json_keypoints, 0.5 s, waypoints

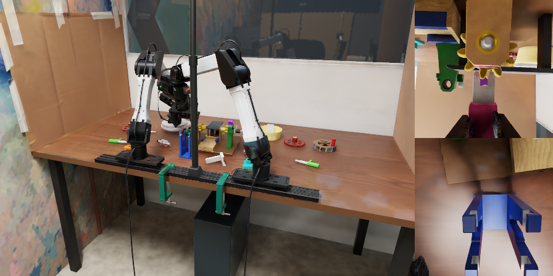R 162 116 143, 23 2 -97, -4 -100 -3, 79. L 360 151 128, 3 -88 -48, 100 5 -3, 17. Camera -982 -405 575, 88 32 -36, 34 -94 0
{"right": {"points": [133.9, 113.3, 260.0, 164.0, 165.4, 145.0, 159.8, 66.9, 141.6]}, "left": {"points": [356.8, 255.8, 185.7, 379.0, 151.6, 127.3, 342.0, 149.7, 128.5]}}

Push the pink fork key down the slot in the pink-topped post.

{"right": {"points": [137.1, 112.4, 259.2, 170.7, 161.7, 144.0, 165.0, 63.3, 142.4]}, "left": {"points": [356.6, 255.5, 186.3, 370.2, 151.2, 127.7, 350.2, 150.3, 128.2]}}
